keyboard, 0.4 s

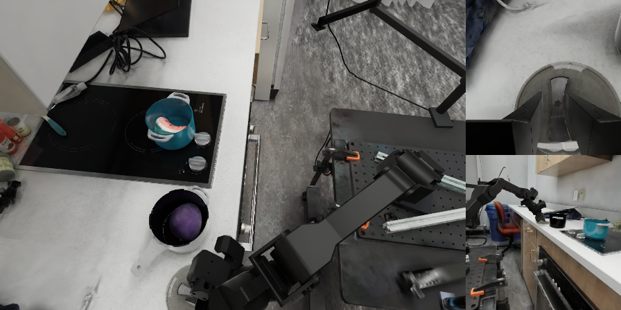R -74 594 49, -74 68 -4, 22 29 93, 22. Camera 623, 0 86 51, 100 0 0

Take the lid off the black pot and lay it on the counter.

> d1 r10 w3 z5
